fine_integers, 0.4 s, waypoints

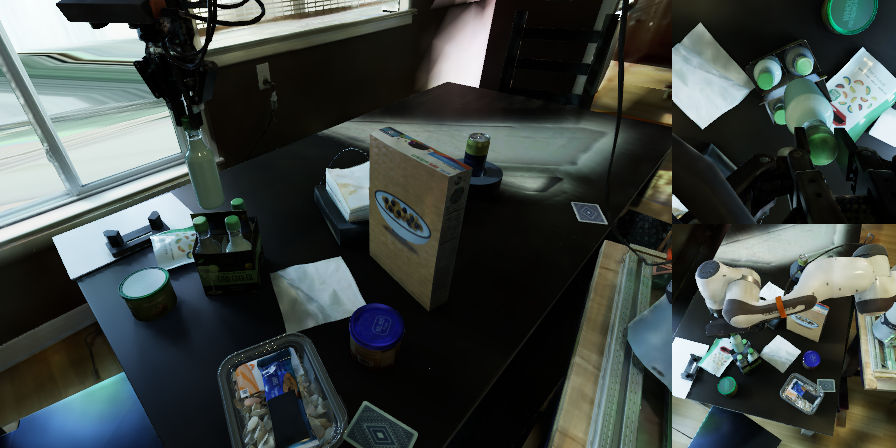R 728 194 343, 0 2 -100, 96 27 0, 25. Camera 193 510 545, 50 -64 -59, -80 -60 -4
72802,19384,34289,-18940,-24947,-199,2542

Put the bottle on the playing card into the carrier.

75596,18127,34546,-19287,-24779,-4,14
